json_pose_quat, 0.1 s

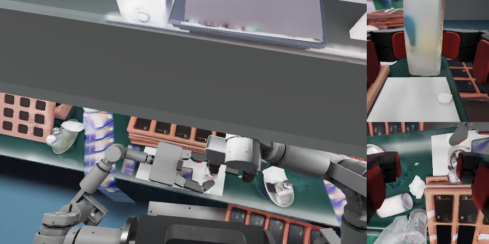R 275 -129 288, -2 -13 -99, 21 97 -14, 106. L 282 -87 146, -14 -98 -14, -99 15 -5, 17. Camera 79 54 1171, 41 2 -91, 9 -100 2
{"right": {"position": [0.275, -0.129, 0.288], "rotation": [0.005, -0.105, -0.992, 0.068], "gripper": 0.106}, "left": {"position": [0.282, -0.087, 0.146], "rotation": [0.484, 0.480, -0.583, 0.441], "gripper": 0.017}}

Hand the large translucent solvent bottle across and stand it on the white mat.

{"left": {"position": [0.282, -0.075, 0.138], "rotation": [0.481, 0.484, -0.580, 0.445], "gripper": 0.008}}
